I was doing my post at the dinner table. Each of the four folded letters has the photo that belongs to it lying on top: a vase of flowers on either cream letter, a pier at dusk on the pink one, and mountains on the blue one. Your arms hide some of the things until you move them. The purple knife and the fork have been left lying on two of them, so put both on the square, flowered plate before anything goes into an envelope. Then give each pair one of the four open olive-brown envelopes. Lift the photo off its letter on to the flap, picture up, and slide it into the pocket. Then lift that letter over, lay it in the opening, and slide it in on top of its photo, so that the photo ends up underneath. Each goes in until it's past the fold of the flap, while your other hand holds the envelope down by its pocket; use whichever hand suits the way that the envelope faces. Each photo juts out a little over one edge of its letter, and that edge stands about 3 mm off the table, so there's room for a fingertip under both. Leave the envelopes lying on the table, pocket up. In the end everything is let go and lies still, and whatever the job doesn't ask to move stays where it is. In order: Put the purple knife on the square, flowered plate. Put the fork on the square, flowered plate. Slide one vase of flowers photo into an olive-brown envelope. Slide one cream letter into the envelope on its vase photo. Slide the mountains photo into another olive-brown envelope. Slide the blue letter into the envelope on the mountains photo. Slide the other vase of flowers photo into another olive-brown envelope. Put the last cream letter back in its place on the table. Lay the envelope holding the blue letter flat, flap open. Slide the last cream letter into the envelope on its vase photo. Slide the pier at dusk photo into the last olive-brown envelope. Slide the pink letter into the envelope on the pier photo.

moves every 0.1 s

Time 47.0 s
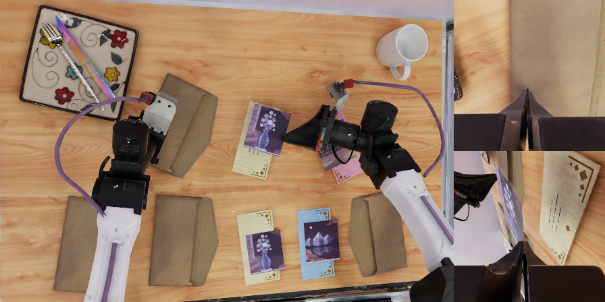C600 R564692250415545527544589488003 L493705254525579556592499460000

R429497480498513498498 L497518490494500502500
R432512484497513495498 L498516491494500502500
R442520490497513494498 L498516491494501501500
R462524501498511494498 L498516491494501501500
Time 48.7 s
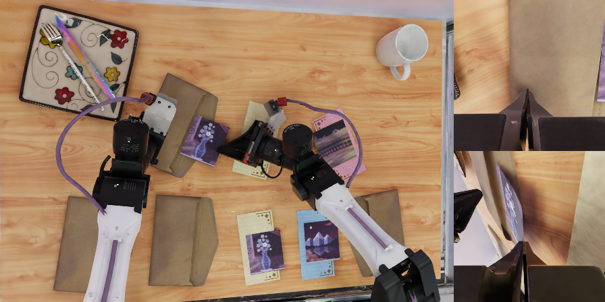C600 R533707245424556532552583478003 L493707254524580554592499460000

R500502502 L499509493496500500500
R501502500 L499509494496500500500
R501502500 L500509493496500500500
L500509493496500500500
L500509493496500501500
L500509493496500501500
R501502500 L500509493496500500500
R501502499 L498509493496500500500
R501502499 L498509494496500500500
R501502499 L500509493496500500500
R496502503500503499507 L500509493496500501500
R491503506500506499500 L500509493496500500500
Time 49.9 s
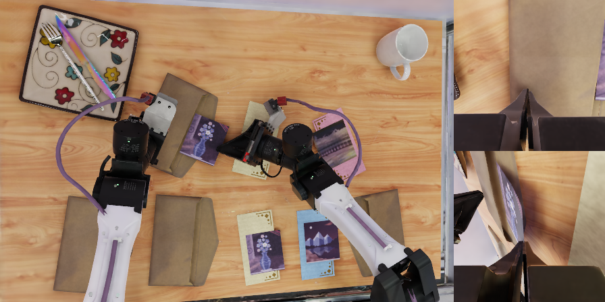C600 R532707245424555534551583479003 L493707254524580554592499460000

R479504510500505499500 L500509493496500500500
R469504512499504500500 L499509493496500500500
R462503515 L500509493496500500500
R461502514499501500500 L500509493496500500500
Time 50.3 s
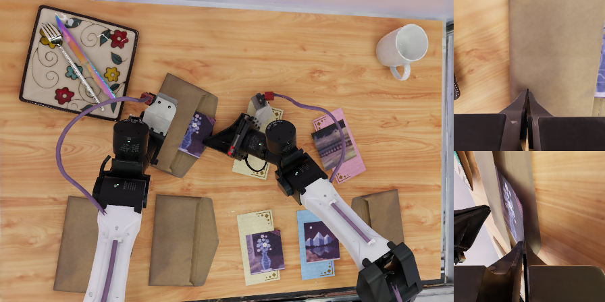C600 R523708250424554537550584478003 L493707254524580554592499460000

R468502511 L500509493496500500500
R474502508 L500509493496500500500
R485503504498500499500 L500509493496500500500
R492502502 L500509493496500500500
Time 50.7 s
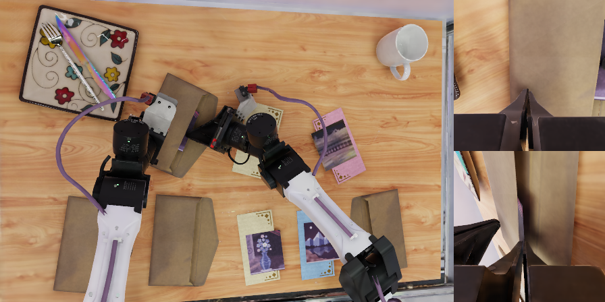C600 R515709254424554537549584479003 L493707254524580554592499460000

R497502499 L500509493496500501500
R499501497 L500509493496500500500
R499501497 L500509493496500500500
R499501497 L499509493496500500500
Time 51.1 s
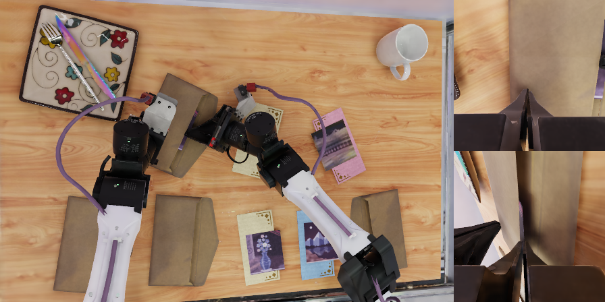C600 R514709254424554537549584479003 L493707254524580554592499460000

R499501496 L500509493496500500500
R499502496 L500509493496500500500
R499502497 L500509493496500500500
R499502497 L500509493496500501500
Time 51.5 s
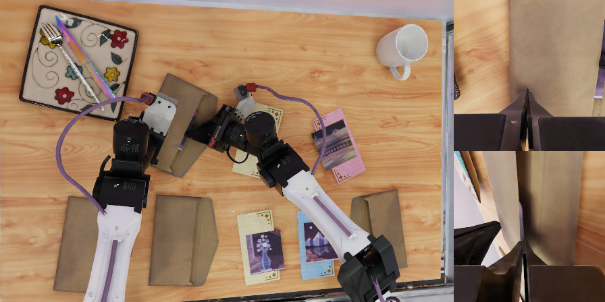C600 R514709254424554537550584478003 L493707254524580554592499460000

R500502497 L500509493496500500500
R500502497 L500509493496500500500
R500502497 L499509493496500500500
R500502497 L500509493496500500500
R500502497 L500509493496500500500
R500502498500499500514 L500509493496500500500
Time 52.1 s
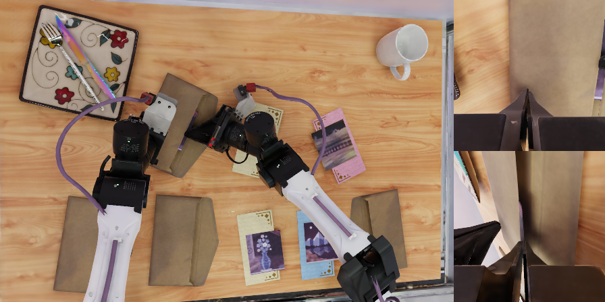C600 R514709254425555537550584477004 L493707254524580554592499460000

R500501498500499500507 L500509493496500500500
R500501499501500500505 L500509493496500500500
L500509493496500500500
L500509493496500500500
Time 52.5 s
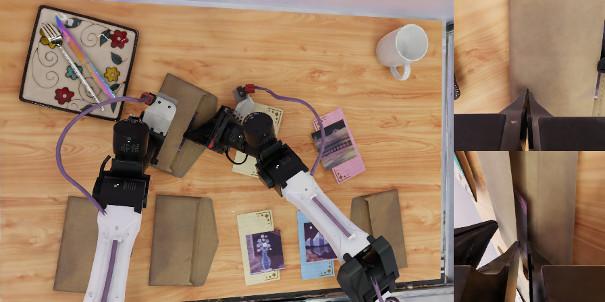C600 R514709253425556536551583477010 L493707254524580554592499460000

R501499502 L500509493496500500500
R501499502 L500509493496500500500
R509495497499500496500 L500509493496500500500
R517490492497499492500 L500509493496500500500
